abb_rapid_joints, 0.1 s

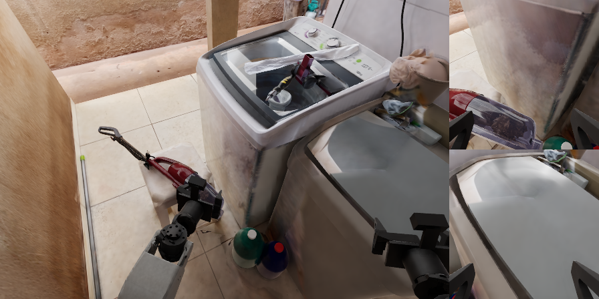R joints 26 -16 0 140 2 -46 1, 445 -240 40, 93 2 -37, 13 -95 27, 89. L joints -31 4 2 -126 4 27 -1, 446 242 -88, 93 0 -37, 0 -100 -1, 89. Torso joints -347. Base. Head 20 50. Camera 136 76 531, 60 21 -77, 33 -94 0
T_ROB_R: MoveAbsJ [26.1,-15.9,-0.2,139.9,2.3,-45.6,1.4], vmax, fine, tool0;
T_ROB_R: g_MoveTo 89.1;
T_ROB_L: MoveAbsJ [-30.7,4.3,1.7,-125.6,4.2,26.9,-0.8], vmax, fine, tool0;
T_ROB_L: g_MoveTo 89.0;
Set_torso [-346.8];
Set_base [0.0,0.0,0.0];
Set_head [19.7,50.1];

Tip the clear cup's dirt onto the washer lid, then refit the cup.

Set_base [7.9,6.0,-0.6];
